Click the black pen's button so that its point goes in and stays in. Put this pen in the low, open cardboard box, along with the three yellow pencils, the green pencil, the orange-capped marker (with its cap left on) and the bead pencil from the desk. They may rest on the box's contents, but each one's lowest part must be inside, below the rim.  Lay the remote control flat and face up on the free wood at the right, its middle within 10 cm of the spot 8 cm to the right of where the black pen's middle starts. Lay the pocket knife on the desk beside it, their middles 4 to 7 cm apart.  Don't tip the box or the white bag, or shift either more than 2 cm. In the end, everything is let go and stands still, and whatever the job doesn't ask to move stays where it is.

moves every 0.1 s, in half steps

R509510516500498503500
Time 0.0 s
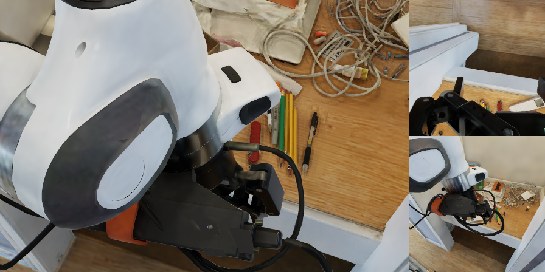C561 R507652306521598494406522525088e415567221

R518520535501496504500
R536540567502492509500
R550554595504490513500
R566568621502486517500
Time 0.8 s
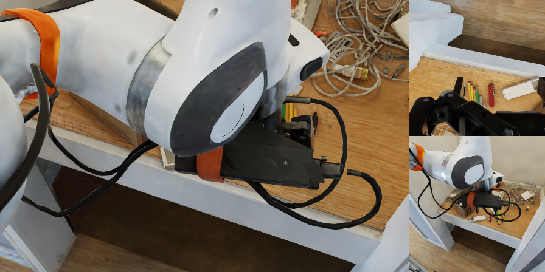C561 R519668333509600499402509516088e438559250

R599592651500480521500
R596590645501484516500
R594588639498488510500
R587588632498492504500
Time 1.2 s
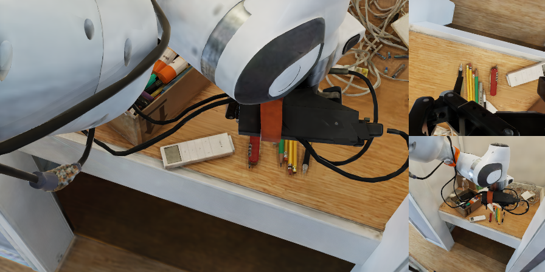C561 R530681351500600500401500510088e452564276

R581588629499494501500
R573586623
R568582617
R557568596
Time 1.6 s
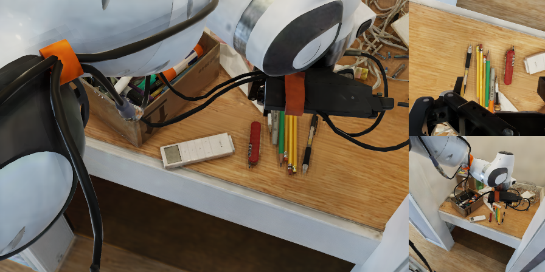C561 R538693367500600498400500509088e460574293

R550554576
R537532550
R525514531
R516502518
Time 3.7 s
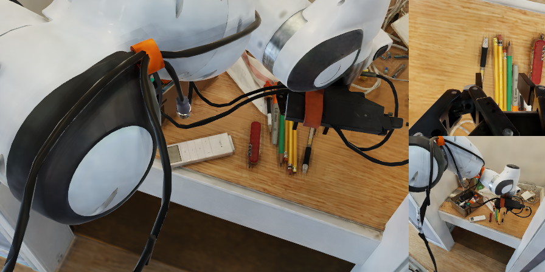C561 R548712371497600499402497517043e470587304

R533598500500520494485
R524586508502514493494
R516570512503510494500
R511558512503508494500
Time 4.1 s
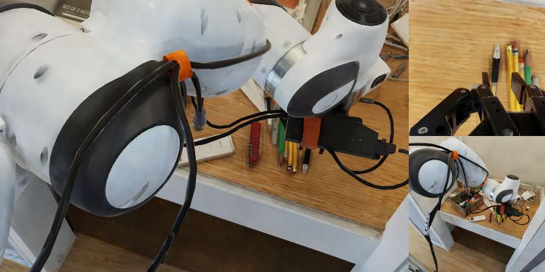C561 R550725370498600498403498522032e474594308

R511536512503506494500
R509518510503506494500
R509504510503506494500
R508498509503506494500
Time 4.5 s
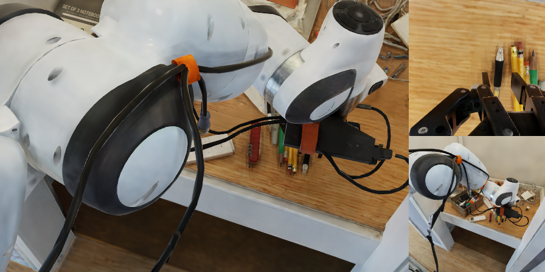C561 R550729370498600499403498522032e475597309

R507498507503506494500
R505500506502506496500
R504500504
hold
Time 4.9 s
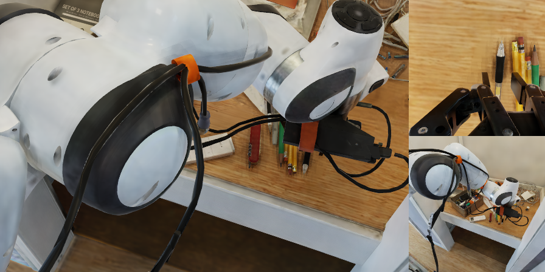C561 R551728372499600500403499525032e475597309

hold
hold
R500502497
R499502496
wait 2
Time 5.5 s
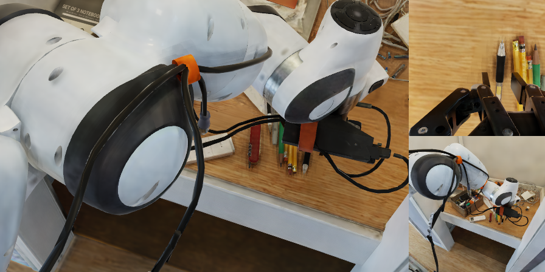C561 R551729372500600500403500525032e475597309

hold
hold
R503510500500500500494
R504520502500500500494
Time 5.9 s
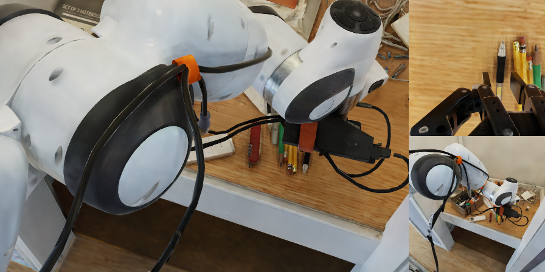C561 R551729371500600499403500525028e475597309

R504522502
R506524503
R507520505
R508516506
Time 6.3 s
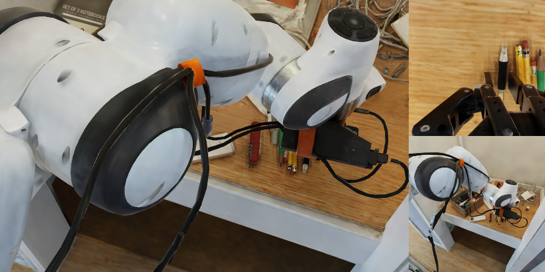C561 R551732371500600499403500525026e476599310

R510514508
R511512506
R511512506
R510510505
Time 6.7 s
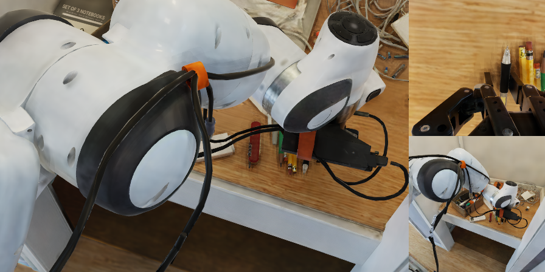C561 R551734371500600499403500525026e476600310

R507510505
R507510505
R504512504
R504512504
R504512504
R504512504
R504512504
R504512504
R504512504
R504512504
R504512504
R504512504501498501474
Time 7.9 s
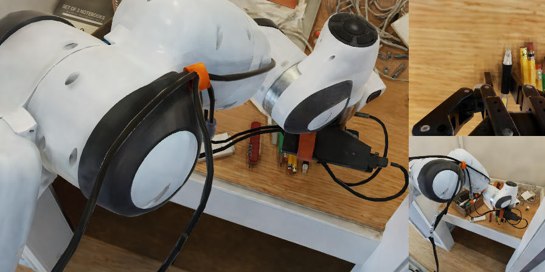C561 R552734371500600499403500525025e477600310

R504512504501498501474
R503512503501498501477
R500512503501498501486
R497512503500498500490
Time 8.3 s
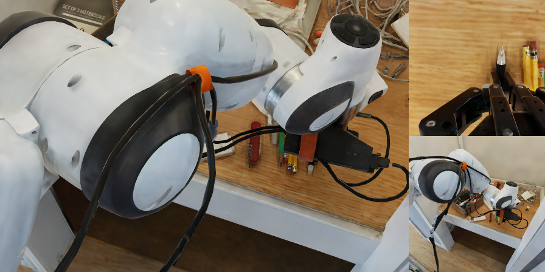C561 R552734371500600500403500526010e477600310

R497510503500498500490
R497488503500498500490
R497464503
R481440476
R464418449500500500490
R447424421
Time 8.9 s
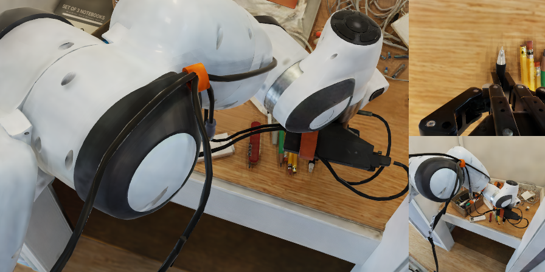C561 R552731369500600500403500526010e476597308

R436436402499504501490
R429454392
R439466412
R438472413
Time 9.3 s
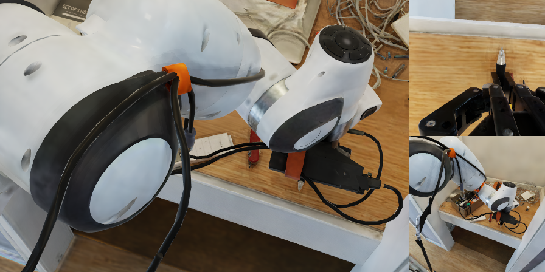C561 R545727358500600500404500529010e472588303

R439474412500500500490
R435474405
R447472421
R445470418500500500490
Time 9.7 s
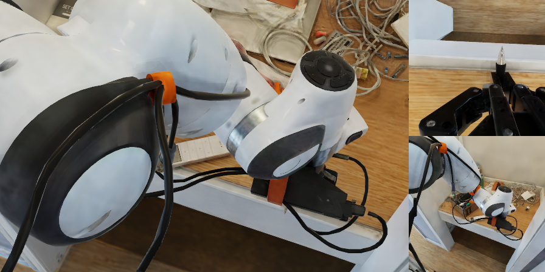C561 R538728348500600499405500530010e470582298

R443468414
R438470405501500499490
R449470422
R446470419503500500490
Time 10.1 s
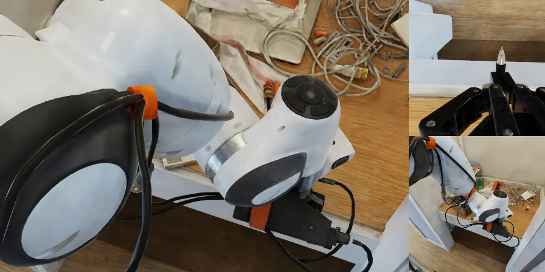C561 R532727338500600499405500532010e467577294

R445470415
R441472405501500501490
R452472423
R451486425503500500490
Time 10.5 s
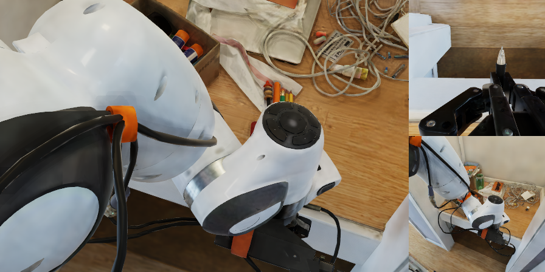C561 R526727328500600499406500533010e465573289

R453502427
R457508431503500500490
R467532452
R480550478
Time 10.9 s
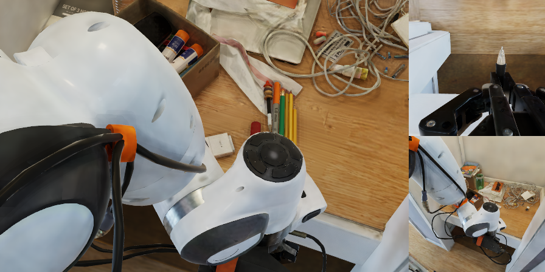C561 R521731320500600499406501533010e465573288

R489556494
R499564499
R503564500
R512544511
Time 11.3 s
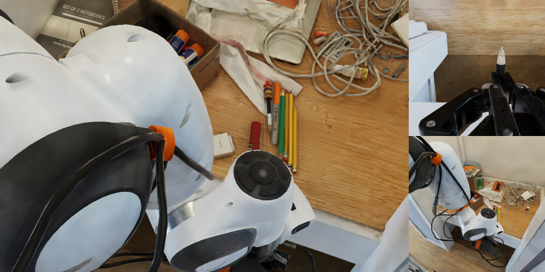C561 R519740320500600499406500533010e470578292

R517524519
R523506528
R524496535
R522494539
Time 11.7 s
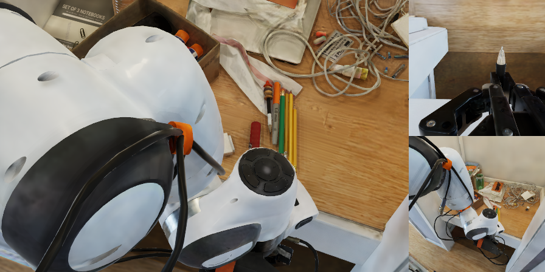C561 R522743324501600500405501533010e473581294

R516494542
R513496542
R515496546
R516492545
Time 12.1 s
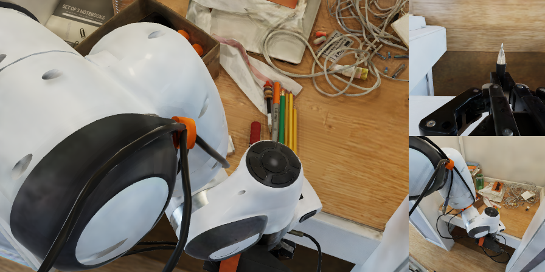C561 R522744326499600499405499533010e473582295

R516490545
R508488515
R497484484
R495484483
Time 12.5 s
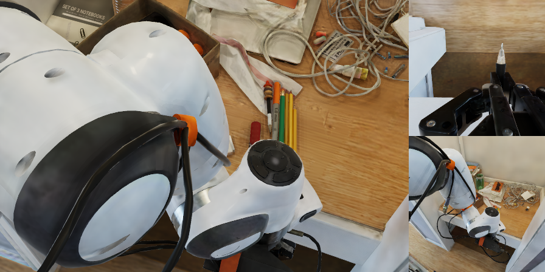C561 R522744326499600499406499533010e473583296

R490476468
R487466458
R485440465
R483414472
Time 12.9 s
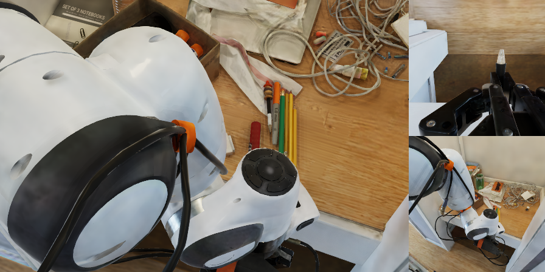C561 R521743322500600499406500534010e472581294

R477374486
R465346494
R445340528500504503490
R423346558501510504490
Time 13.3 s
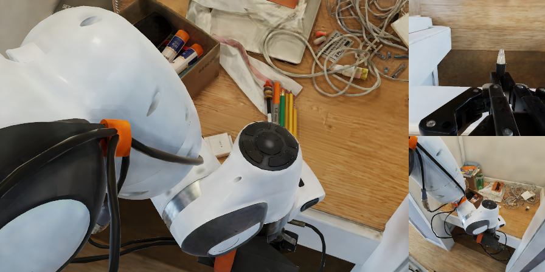C561 R521726325502600499406502533010e462571287

R411364583501514504490
R407382594501516504490
R413396595498516504490
R422402595498516504490
